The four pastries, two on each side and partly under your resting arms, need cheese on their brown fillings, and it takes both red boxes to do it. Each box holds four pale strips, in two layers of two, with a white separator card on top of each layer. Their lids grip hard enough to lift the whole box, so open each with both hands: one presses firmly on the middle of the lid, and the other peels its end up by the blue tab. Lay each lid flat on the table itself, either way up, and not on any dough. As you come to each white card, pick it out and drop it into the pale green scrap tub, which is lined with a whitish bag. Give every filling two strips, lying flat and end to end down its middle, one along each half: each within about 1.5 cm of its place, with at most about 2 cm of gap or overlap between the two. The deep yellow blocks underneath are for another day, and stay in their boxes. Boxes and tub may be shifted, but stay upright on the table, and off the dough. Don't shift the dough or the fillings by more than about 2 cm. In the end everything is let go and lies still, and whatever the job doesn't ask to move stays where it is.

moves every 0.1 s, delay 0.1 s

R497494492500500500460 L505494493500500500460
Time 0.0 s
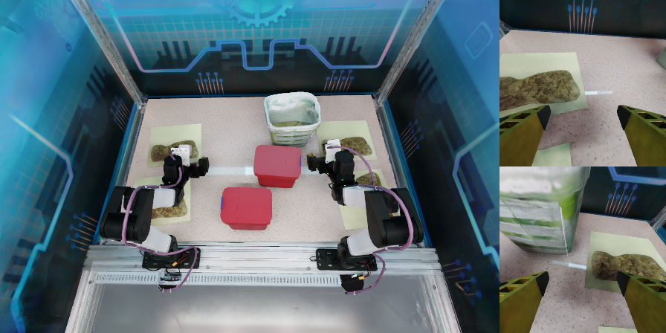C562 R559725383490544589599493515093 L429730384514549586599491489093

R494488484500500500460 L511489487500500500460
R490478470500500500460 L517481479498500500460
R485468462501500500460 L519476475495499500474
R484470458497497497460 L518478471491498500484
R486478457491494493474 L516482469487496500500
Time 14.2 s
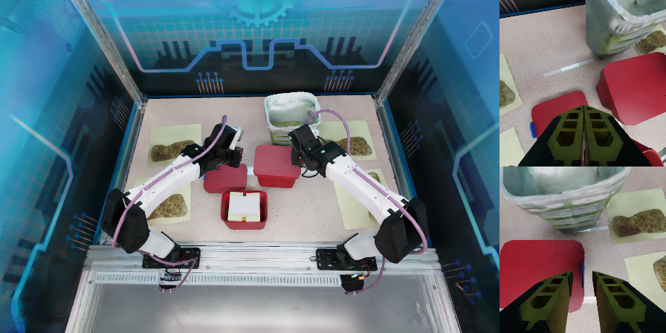C562 R533704366501583556600504491027 L480703371535578553590488458000

L578485494508523491500
L575485498509519490500
L560486502509512491500
L549488504508506492500
L532489504507503493500
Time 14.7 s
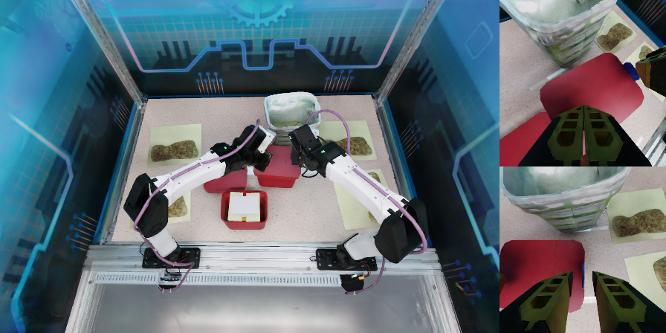C562 R533704366501583556600505491027 L505705368550575544576486437000

L521490505506501493500
L513486506505500494500
L510485505505499494500
L509488504504499495500
L508488504504499495500
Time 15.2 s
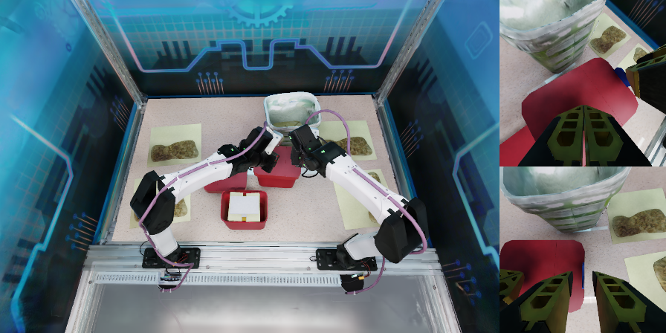C562 R533704366501583556600505491027 L510706368553573544574486434000

L508488503503499496500
L507489503503499496500
L506490502503499497500
L505491503502499497500
L503493503
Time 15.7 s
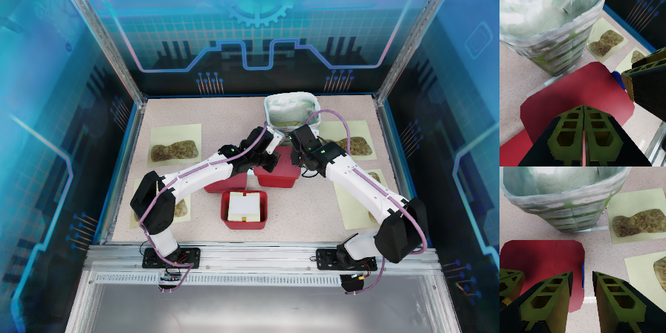C562 R533704366501583556600505491027 L512705368554571545574485434000

L501494502
L501496502
L500498501
hold
hold
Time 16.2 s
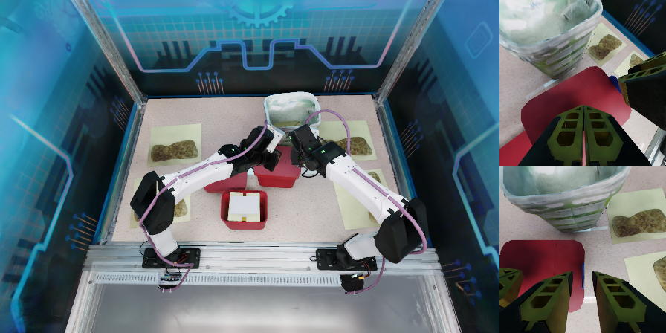C562 R533704366501583556600505491027 L513703369555569546574485434000

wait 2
R500506500498501499500 L499510499
R499511499495503498500 L499519499
R499517500494503496500 L498525499
R499523501492503495500 L496532498
R499523502493502495500 L493537494496500505500
R499519502494502496500 L490538492495500507500
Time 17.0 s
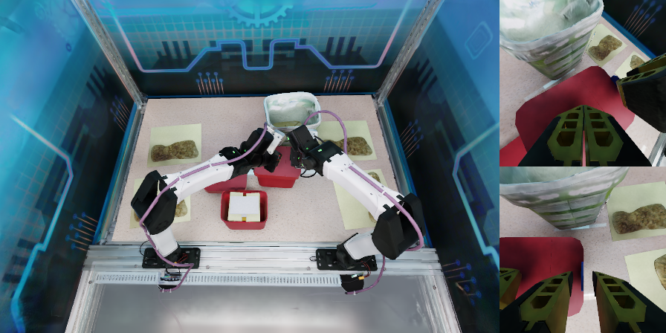C562 R533708366504586552599502490027 L513706369556568547574484434000

R499512502496502497500 L478556482488500514500
R499509501497502498500 L467574472482500521500
R499507501498501498473 L449595457474500530500
R499506501498501498473 L429622441465500541500
R499504501498501498489 L431619442466500540500
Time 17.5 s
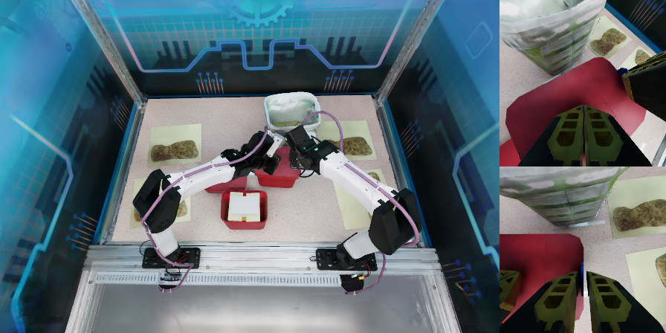C562 R533710366505587549599500490007 L512710369555570546574485435000

R499503501 L432616442467500539500
R499495501 L432611443467500538500
R498487501 L432611442467500538500
R497480501 L432611442467500538500
R495472500 L432612442467501538500
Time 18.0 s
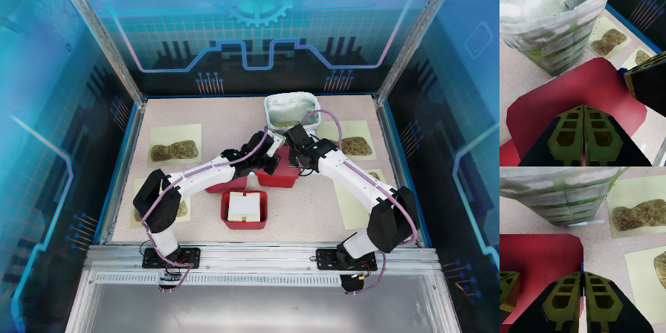C562 R533710367507588548599498489003 L512710369554570547575485435000

R493468500 L432612441467501538500
R492467500 L432612441466501539500
R494479500 L431612441466501539500
R498488500 L431612442467500539500
R499491499 L431612442467500539500
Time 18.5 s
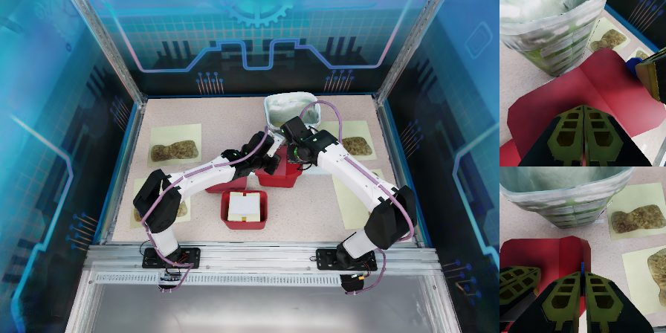C562 R531702367506588547599499489003 L513710369555570547574485435000

R499490500 L431612442466500539500
R499490500 L430612442466500539500
R499491500 L430612442466500539500
R500493500 L430612442466500539500
R500493500 L430612441466500539500
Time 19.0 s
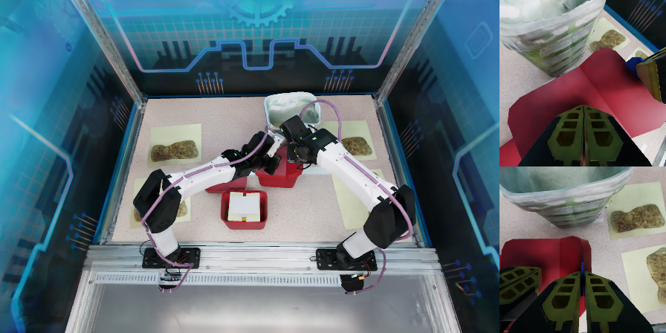C562 R531702367507588546599498488003 L513710369555569546574485434000

R499494501 L430613441466500539500
R498494502503499501498 L430613442466500539500
R498494502503499501498 L429613442466500539500
R498494502503499501498 L429613442467500539500
R498494502503499501498 L453579462477500527500
R498495502503499501498 L476545481488500514500
R497495503503499502498 L487522491494500507500
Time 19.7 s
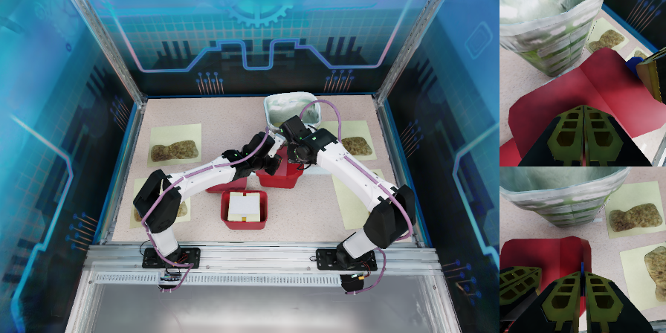C562 R532702366508589546599497488003 L514710368556569546574485434000

R496495503503500502498 L498496500501500499500
R492492503502499502498 L489482493
R486491503 L481471484
R478487502499499503498 L467467466496502503500
R476488500496500502498 L457464452495502504500
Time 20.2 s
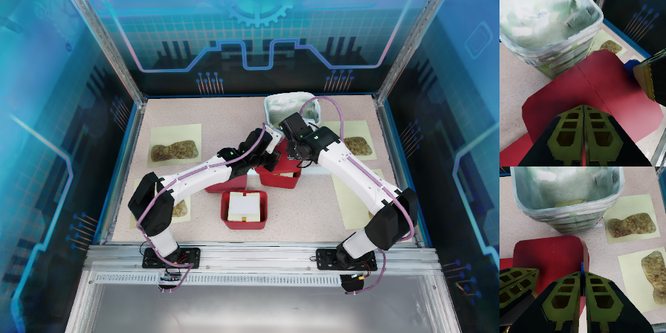C562 R529694368506585553599499489003 L511702369556566550575486435000

R481488500492503499498 L447464433496502503500
R482490500489504496498 L441476418495502503500
R489490499488505494498 L449504430494507514500
R497488497487505492498 L459525453494511524500
R523501490487506491498 L466538471495516533540
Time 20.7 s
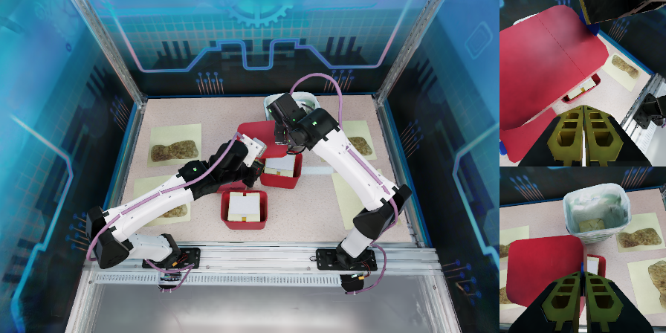C562 R517671370497581558600508494003 L496684346560564548571485431000

R545516484486506490498 L467538473496521537540
R569536474485505489498 L468529471497527536540
R583537469487504491498 L468524469497530535535
R574533453489502494498 L467526467495533535527
R555529444492499497498 L467527466492534535511
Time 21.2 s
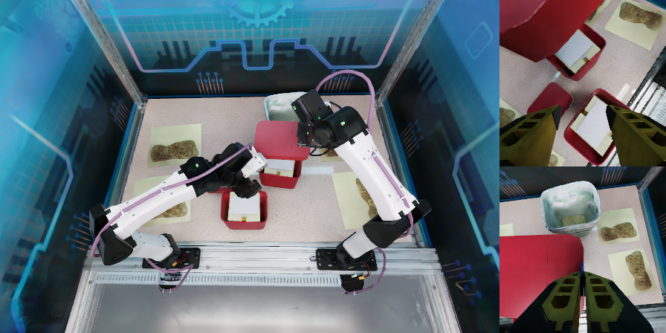C562 R534668363505584554599502488003 L489692340544582536558505418063

R529534435492497498498 L466529466490536534500
R515541429490498498498 L466528465488537532500
R508562436489500497498 L468528466487535528500
R511580446488504496498 L471526467486532525500
R517598469489509494498 L476524471489523517500
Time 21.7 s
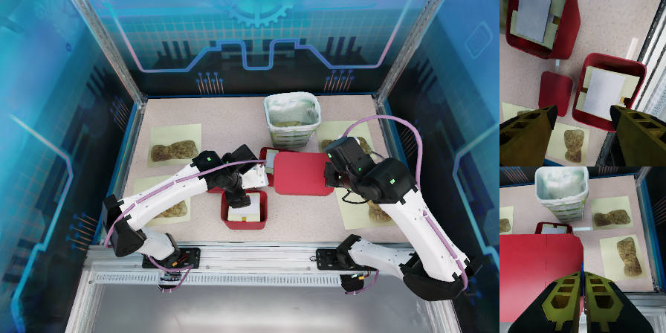C562 R549675332498583556600505497003 L481701333520596518517515403074

R515601488491510494498 L480522475491515512500
R510594503495509497498 L483521479491509509500
R505586509498507499498 L484524481490506510500
R503575510500506500498 L486521484490505509500
R502569509499504500498 L487521484490504509500
